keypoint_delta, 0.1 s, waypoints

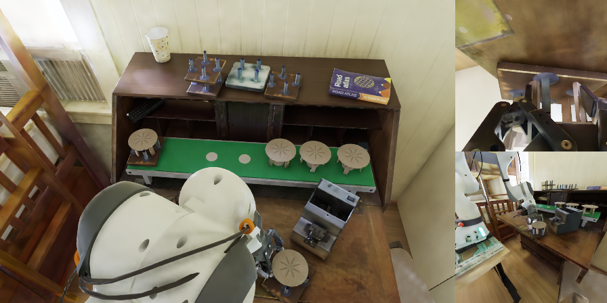R 119 929 306, 56 76 -31, 49 0 87, 63. Camera 947, -3 77 63, 100 4 0

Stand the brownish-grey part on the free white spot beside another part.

R498496498508500513493501486
